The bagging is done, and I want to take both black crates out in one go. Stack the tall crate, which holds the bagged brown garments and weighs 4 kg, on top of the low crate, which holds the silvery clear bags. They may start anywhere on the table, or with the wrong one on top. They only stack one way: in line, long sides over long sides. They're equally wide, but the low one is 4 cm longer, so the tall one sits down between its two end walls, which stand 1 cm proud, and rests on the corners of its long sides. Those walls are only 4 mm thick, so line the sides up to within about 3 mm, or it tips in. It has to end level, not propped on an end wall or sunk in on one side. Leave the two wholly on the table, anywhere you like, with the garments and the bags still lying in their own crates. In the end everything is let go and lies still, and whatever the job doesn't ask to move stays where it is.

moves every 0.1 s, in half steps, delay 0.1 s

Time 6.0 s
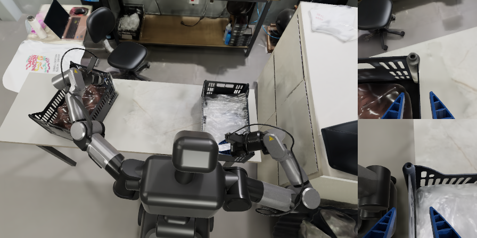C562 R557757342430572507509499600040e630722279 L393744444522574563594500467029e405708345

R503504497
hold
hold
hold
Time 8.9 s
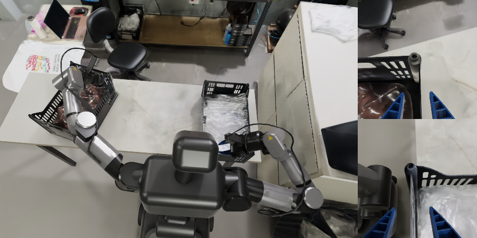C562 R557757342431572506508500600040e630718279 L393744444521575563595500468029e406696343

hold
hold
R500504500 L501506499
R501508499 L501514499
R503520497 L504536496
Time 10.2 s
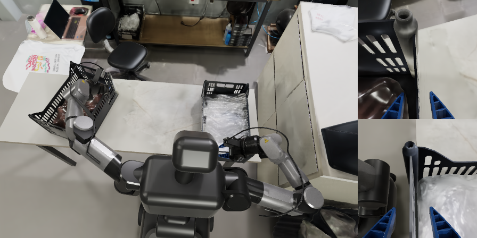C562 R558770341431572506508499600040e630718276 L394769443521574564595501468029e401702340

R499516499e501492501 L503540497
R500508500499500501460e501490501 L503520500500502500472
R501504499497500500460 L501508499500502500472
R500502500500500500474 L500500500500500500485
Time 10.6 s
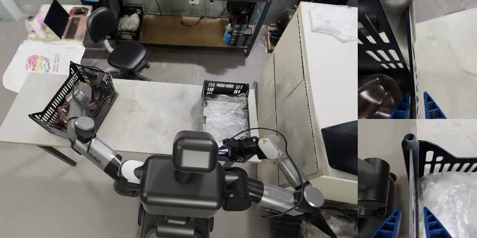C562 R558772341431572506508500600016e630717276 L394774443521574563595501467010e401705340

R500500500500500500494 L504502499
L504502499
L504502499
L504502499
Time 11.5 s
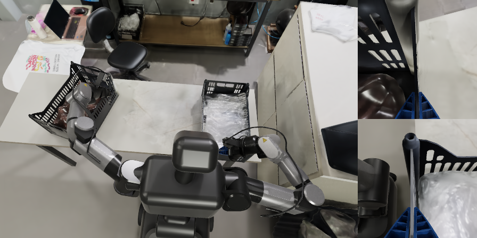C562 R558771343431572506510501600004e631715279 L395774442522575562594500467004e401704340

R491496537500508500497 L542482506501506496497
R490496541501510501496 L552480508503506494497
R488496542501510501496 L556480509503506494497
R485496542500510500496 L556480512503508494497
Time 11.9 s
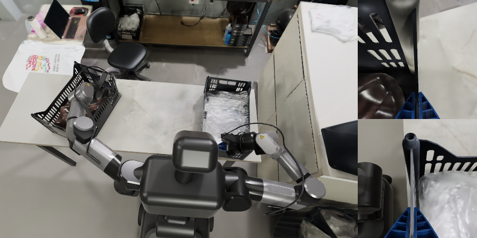C562 R556771350431572510516501599004e631711284 L401774441524576560593499464004e401702339

R484496541501512499496 L555480511504508496497
R484496541501512499496e497474531 L555480511504506496497
R483496539503510500496 L558482511504506496497
R481494538503510500496 L556482512504508496497
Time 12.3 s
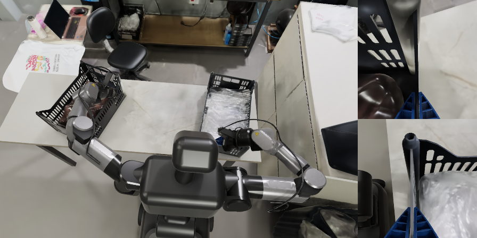C562 R553772358433572516524501597004e631706291 L408773441526576559592498461004e401701339

R483494539501512501496 L556482509504508496497
R480494539501512501496 L555482508503506497497
R477492542503512500496 L558482508503508497497
R474490542503512500496 L558482508504508496497e499502499
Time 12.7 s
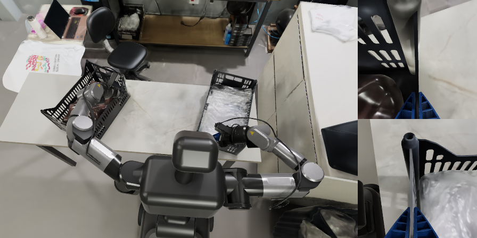C562 R550772364434573521532501595004e631706296 L415773441528576558591498458004e401699339

R474492539504512501496 L558482508504506496497e499504499
R474492536503512503496 L559482506504508496497
R473492538501512501496 L558482505504508496497
R473492538501512501496 L558482505504506496497
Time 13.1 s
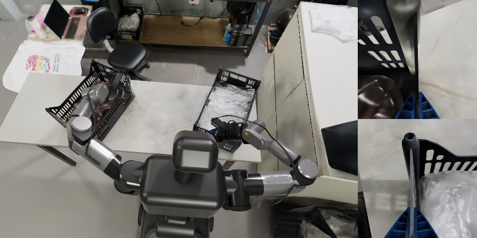C562 R546772372437573528541501591004e630712301 L422773440530576558589499455004e401699339

R474490536504512501496 L558482505504508496497
R475492538503514500496 L558482505503508497497
R474492536501512501496 L555482505503508497497
R473492535501512501496 L559482504504508496497
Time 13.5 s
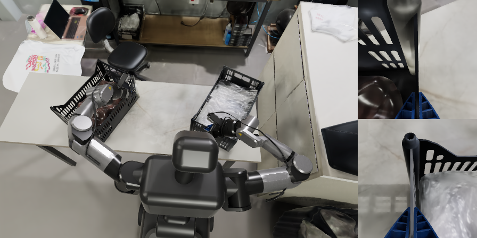C562 R542772379441573534550500586004e628718308 L429773440532576556588498452004e401698339

R474492536501514501496 L559482504504508496497
R474492536503512500496 L559482501504508496497
R477492534503512500496 L554482501503508497497
R484492524501508501496 L542482503503506497497
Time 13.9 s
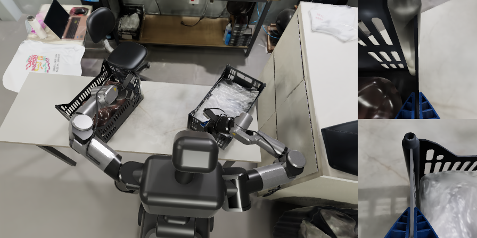C562 R537772385444573540559501581004e625723315 L437773438535576555586498449004e402697340

R487492521501506501496 L538482505504504496497
R487494521501506501496 L535482505504504496497
R487494518501506501496 L537482503503506497497
R490494515501506501496 L532482505503504497497
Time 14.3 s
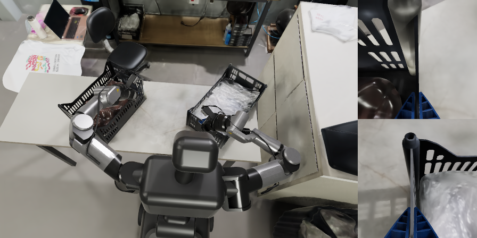C562 R535771390446573543563501577004e623725319 L441773437536576554585498447004e403697340

R491494511 L528482506504504496497e499506501
R493494513503502500496 L528482506504504496497e497508500
R493494513503504500496 L530482505504504496497
R491492514 L532482505504504496497
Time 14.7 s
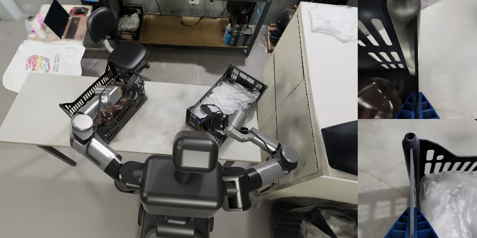C562 R534772391448573545565500576004e622727321 L443773437536576554584498446004e403698340

R493492513501504501496 L530482505504504496497
R494492508 L525482506
R496494504 L523482506
R497494503 L521482507
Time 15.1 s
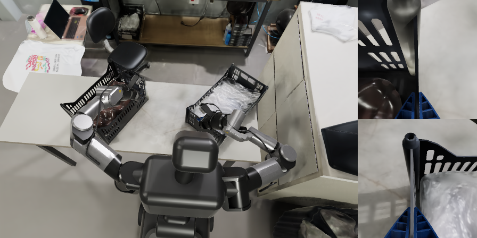C562 R533771393448572546567500574004e621727322 L444773437537576554583498445004e402698340

R497494503 L521482507
R497494503 L520482509
R497494503 L520482509
R497494503 L520482509
R499496501 L520482509
L520482509
L520482509
L520482509
L520482509
L520482509
R499500504 L524482507
R497500506 L525482506
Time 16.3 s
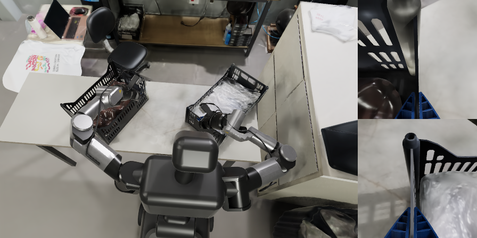C562 R533771393448572546567500574004e620728322 L444773436537576554583498445004e403698340

R493498513500504500496 L532482505503504497497
R491500517500508500496 L538482502503506497497
R487500524500510500497 L545482498504506496497
R486502528500512497496 L551482495504508496497
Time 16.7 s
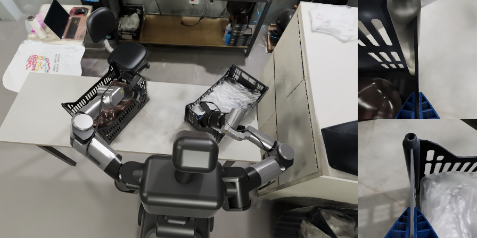C562 R531770396450572548570501572004e618729325 L447773436538576553583498444004e403697340

R484502532500514497497 L552482494504508496497
R483502534500514500496 L552482494503508497497
R483500534500514500496 L552482491503510497497
R483502534499514499496 L554482489504510496497
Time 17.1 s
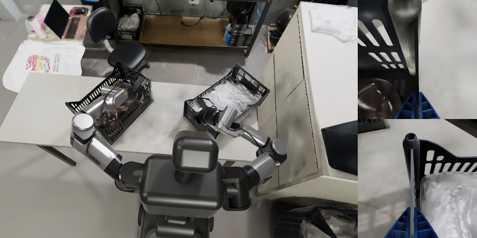C562 R528770402455572553577501564004e613732331 L453773433540576551580498441004e403696341

R483502534500514497496 L551482486504510496497
R484500535501516499496 L550482485504510496497
R485500534500516500496 L547482485503510497497
R487500535499516499496 L545482484503510497497
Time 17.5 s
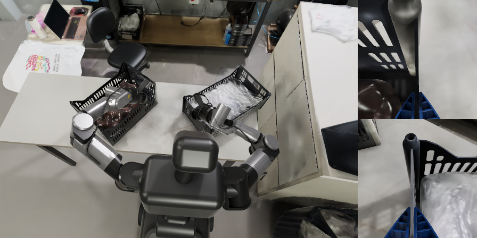C562 R525770409461572558584501555004e606734337 L460772429543576549577498436004e404695341

R487502535499516499496 L543482481504512496497
R487502535500514497497 L543482478504512496497e494504494
R487502535500516497496e467486529 L540482478504512496497
R487500535500516497496e466482528 L540482475503512497497
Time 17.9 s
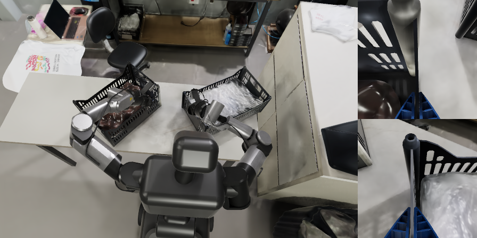C562 R522771417468572562589501545004e598735343 L465772424546576546572498431005e403695340

R488500537500516497496 L537482472501512496497
R490500538500516497497 L536482471503512497497
R491500537500518497496 L530482471504512496497
R492500535501518499496 L527482471504514496497
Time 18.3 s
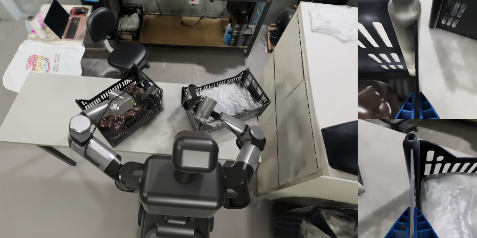C562 R519770424476572565594501534004e590733348 L470772418549576542567498426005e402695338

R494502537500518497496 L527484471503514494497
R494502537499518499496 L524484471503512497497
R494500537499518499497 L522482468503512497496
R494500537500520497497 L520482466503514497496
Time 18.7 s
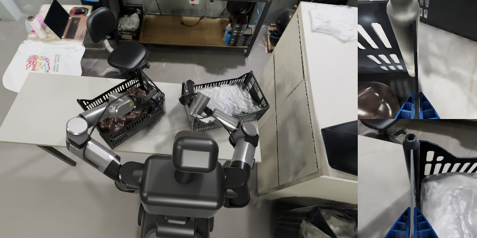C562 R517770433485572568598501520004e580732352 L472772410553576537560498420005e399695335

R497500537500520497497 L517484466501512496496
R497500537500520497496 L516484468503512497496
R500500537500522497496e438504508 L515484469504514496496
R498500535500522497496e435504505 L513484468504514496496
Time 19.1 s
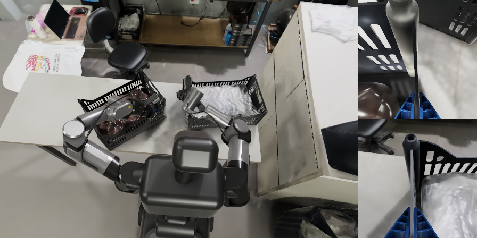C562 R516770440494572570600501508004e571731354 L473772403556576533554497416005e397694332

R498502533497520500496 L510484470503512497496
R500500534499520499496 L510486470503512497496
R502498531501522499497 L510488473503510497496
R503498525501520499496 L509490477503508497495
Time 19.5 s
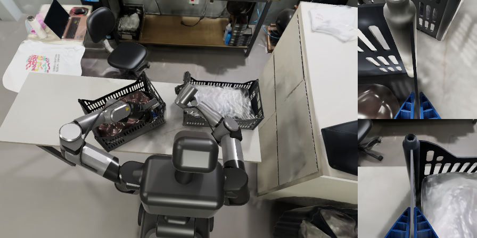C562 R515771447504572569600501493004e559729355 L473772396559576529547497412006e395694328

R501498518500512497496 L509492483503508497495
R503500514499510499496 L509494486504506499495
R504500513499510499496 L507496487504506499495
R504502513499510499496 L509498486501506499495
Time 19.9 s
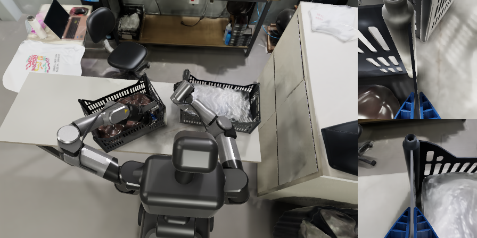C562 R515771451511572568599501484004e550726355 L473772393560575528543499410006e394694326

R504502510501510499496 L507498487
R504502510501510499496 L507500485501506499495
R506502511500510497496 L506502483501506499495
R506500509499508499496 L507504485
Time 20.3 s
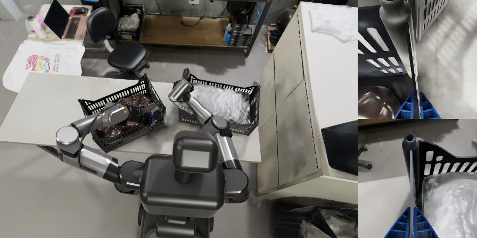C562 R515771453515572568597501478004e544723354 L473771392561574528541500409006e394694325

R504500501 L507502487
R504500499 L506502489
R504500499 L506502489
R504500499 L506502492
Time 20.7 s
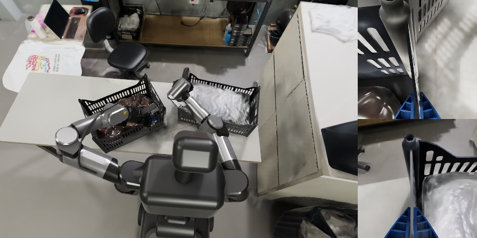C562 R515771454517572567597501476004e540720353 L473771391561574528541501409006e393694324

R504500499 L506502492
L506502492
L506502492
L506502492
L506502492
L506502492
L506502492
L506502492
L506502492
R500500500500500500537 L506502492499504501536
R500500500500500500537 L506502492499504501536
R500492500500500500528 L503490497500502500527
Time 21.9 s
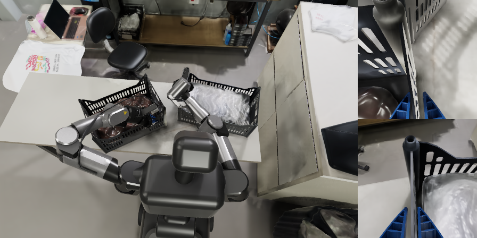C562 R516771454517572567597500475021e540720353 L473772390561574526539500408024e393694324

R501482499500500500508 L497476506501498499507
R496458499 L494454506
R490442498 L491440506
R473438493501492501500 L474438508503490500500
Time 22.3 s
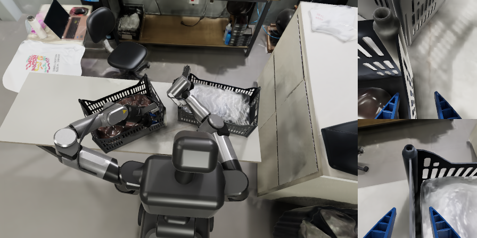C562 R516765454518572567597500475039e540718354 L473766389562574525539499408040e393692322

R462446487501488501500 L457446508503480500500
R449462482501484501500 L442462504503474500500
R445470481501482501500 L435472505504472499500
R444478480501482499500 L429480505504470499500
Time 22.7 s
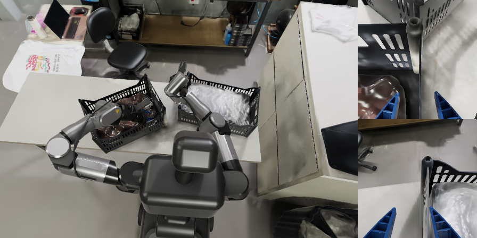C562 R507754451511571570599500485039e541715354 L463756389558573536554499416040e390690310

R448484481501482499500 L428484503503468500500
R447486480501482501500 L428488501503468500500
R449488480501482501500 L428488501503468500500
R456492481500482500500 L426490499501466499500
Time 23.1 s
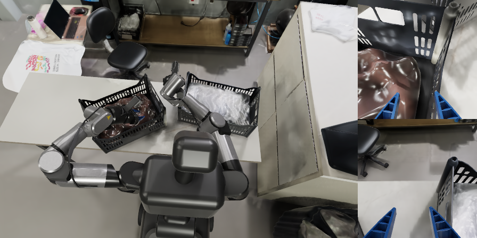C562 R497750447502570572600500497039e541715354 L449753389549572549572500430040e389689298

R458492483501482501500 L425490500503464500500
R461492483501482501500 L425490500503464500500
R461492483501482501500 L426490499503466500500
R463492485501484501500 L426490499503464500500
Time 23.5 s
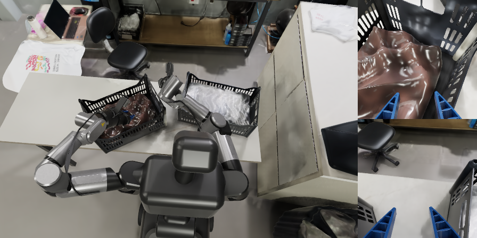C562 R490749444495569572600500508039e542715355 L437752389537571560585499448040e390687288

R466494485501484501500e511490503 L426490499503464500500
R469494485501484501500e516488504 L427492496504464501500
R473490490504484499500 L427492496503464503500
R470492487503484500500 L427492496501464501500
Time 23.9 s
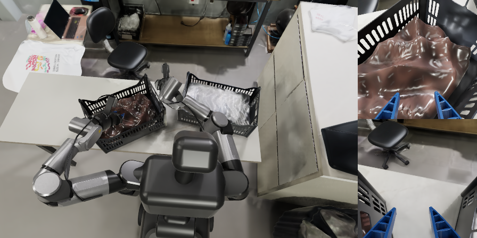C562 R483746441485568572598500520039e544714355 L421750388518570569597499475040e393684279

R472496486501484501500 L425490498501464501500
R476498487500486500500 L425490495503466503500
R476498487500486500500e510488502 L427490493503466503500
R473496487500486503500e511486503 L427492493501466501500
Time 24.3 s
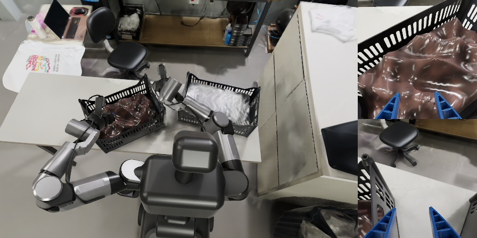C562 R478746439479567571596500529039e545714356 L408748388502569572600499498040e396682276

R477494491503486500500 L425492495500466503500
R478496488500488500500 L424490496500466503500
R476498487500488500500 L427490496501468504500
R475498488501488501500 L431492495501472501500
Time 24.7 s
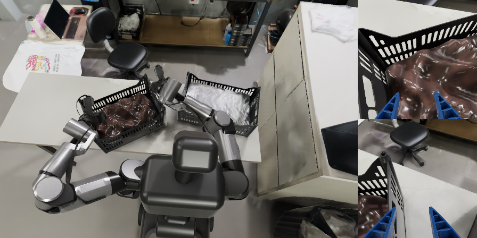C562 R474745437473567569593499537039e547712356 L394747387484569571598499522040e397680275

R475500488499490501500 L441494496501478501500
R479504490499492501500e500486500 L451494498500480503500
R486502494e503482500 L470498498499488501500
R494500497501496499500 L477496500501492501500e492516500
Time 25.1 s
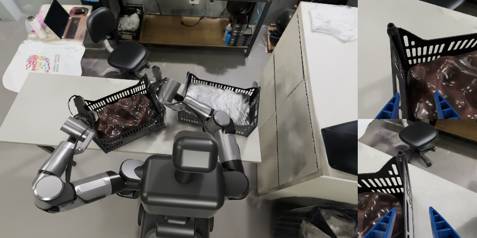C562 R470745435468567567590500543039e546711356 L384746386473569568593500537040e397680275

R490500496 L475496500501492501500e490518498
R489500494500496500500 L476496501500492500500
R489502494 L476496501500492500500
R490502496499496501500 L480496500501492501500
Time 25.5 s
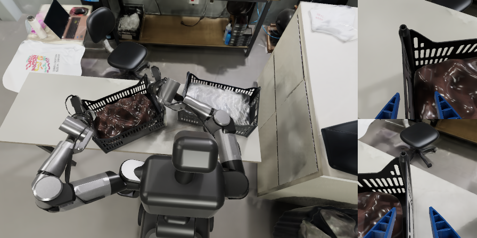C562 R469744434467566567590499544039e546710356 L380746386470569566591500541040e395682276

R489502494 L482496498501494501500
R490502496 L483498500500496500500e492516500
R490502496500496500500e499488499 L480498500500494500500e490520501
R492502497e500486500 L486496503
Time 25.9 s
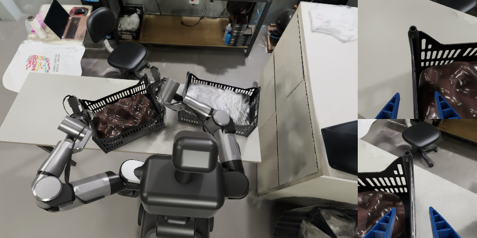C562 R467745433466567566589500546039e546710356 L377746385468569565589500545040e395683276

L491496503
L494498500
L494498500
L494498500
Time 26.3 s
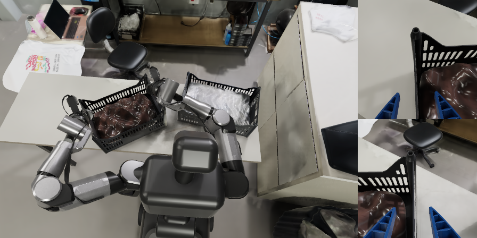C562 R467744433465567566588499547039e546708356 L376745385467568565589499546040e394684276

L494498500
L496498501
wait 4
R501508499 L501508499
R501514499 L501514499
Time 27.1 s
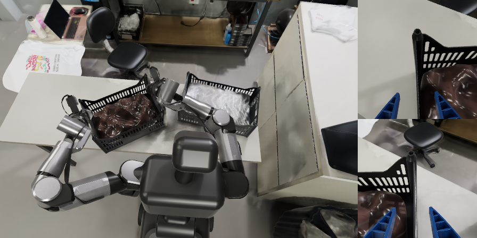C562 R467745433465567566588500547039e546709356 L375745385466568565589500546040e394684276

R501532499 L504534499
R500546497 L503550497
R501560496 L506562494e483534505
R500560497 L504562496e475562503
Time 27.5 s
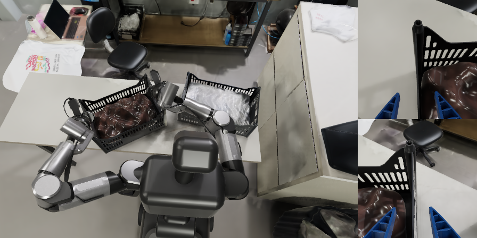C562 R467752433465566566589500546039e547712356 L375752385466568565589500547040e393686277

R500548497 L508546503
R499536496 L507532504
R497518497500500500460 L504516501500500500460
R497506497500500500460 L503504500500500500460
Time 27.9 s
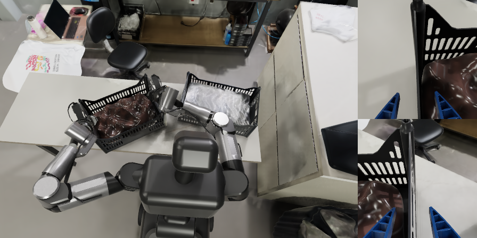C562 R467760433466567566589500546032e548717356 L375761385466568565589500546033e390694277

R499498499500498500474 L503498503500500500474
R499498499500498500494 L500500500500500500495
hold
hold
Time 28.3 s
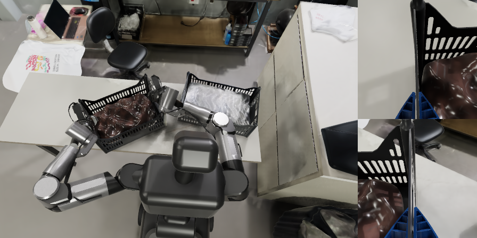C562 R467761433465567566588500547004e548717356 L375761385466568565588500547004e389696277

hold
R497492500 L503494500
R497488500 L503488500
R497470500 L501472501
R499454501 L501456504
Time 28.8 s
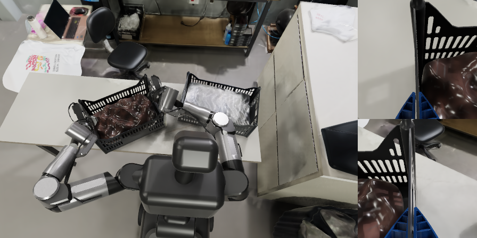C562 R467761432466568565588500547003e548716356 L376761384466569563588500547004e390695277

R497432506 L501434510
R496412510506500503497 L498416516508502503498
R496400513508500503497 L498404521510502504498
R496400513507500504497 L500404520510502504498
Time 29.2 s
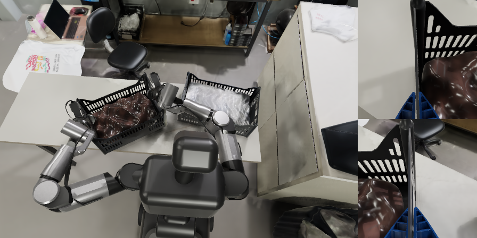C562 R468753431466570563588500547004e547712356 L376753382467572561588501547004e390695275

R497402511506500503497 L500406517508502503498e496510504
R497402511506500503497 L498404518508502503498e494512508
R496402510508500503497 L498404518510502504498
R496402510508500503497 L498404518510500504498
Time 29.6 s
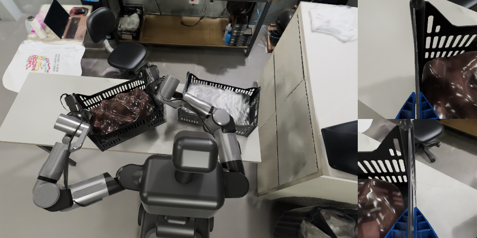C562 R468738431466570563588500547004e544704355 L376739383467572561588501547004e390695277

R497404508507500504497 L498404516508500503498
R497404508507500504497 L498404513508502503498
R496402507507500504497 L497406511510502504498
R496402507507500502497 L498406513511500503498
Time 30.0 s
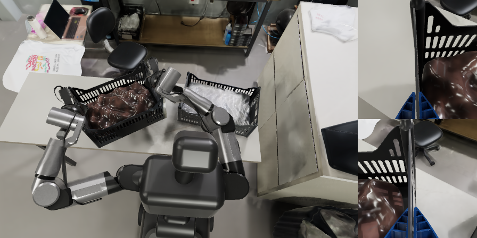C562 R467727432466570563588500547004e541697353 L376727383467572561588501547004e389694280

R498406507506500503497 L500408514510500502498
R497410506507500504497 L498410513508500503498e507472516
R496436504507500504497 L498436510508500503498e507476504
R496458504506500503497 L498462507508502503498
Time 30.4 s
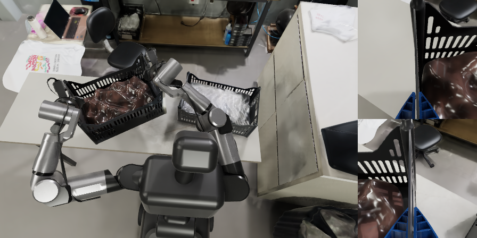C562 R468715432466569564588500547004e536690349 L376715384467571562588501547004e389691283

R497474503 L498478507507502502498
R497474503506500503497 L498478507508500503498
R499474504507500502497 L500476508508500503498
R498474507507500502497 L501478510508502503498
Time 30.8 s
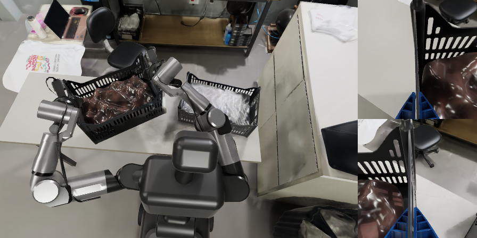C562 R467714432466569564589500546004e535689348 L376714384466571562588501547004e390690283

R497478506 L498480507506500503498
R497486503 L499486504
R497494500 L499492501
L500496500
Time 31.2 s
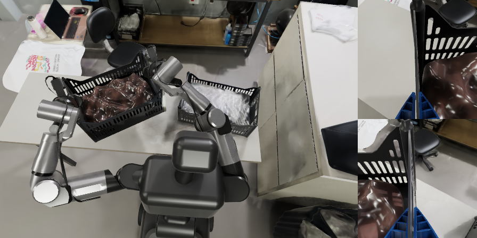C562 R467711433466568565589500546004e535688347 L376712385466569564588501547004e390690283

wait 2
R504498499 L506496503
R510498499 L510496504500502500498
R524498499500502500497 L520498512500504500497
R531502498499504501497 L527498513500506500497e506484503
